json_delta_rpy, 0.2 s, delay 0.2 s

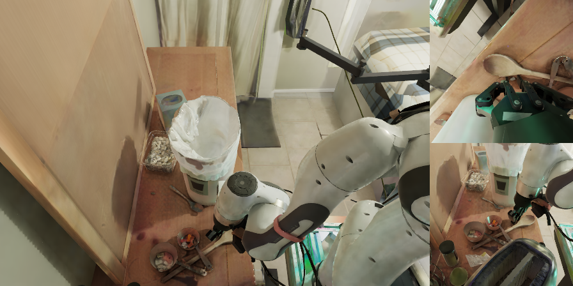R 338 -149 14, 15 -12 -98, 64 77 0, 28. Camera 337 303 941, 2 -67 -74, -100 -3 0

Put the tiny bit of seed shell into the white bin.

{"arm": {"position": {"x": -1.0, "y": 0.5, "z": 1.8}, "rotation": {"roll": 0.1, "pitch": 0.1, "yaw": 0.1}}}
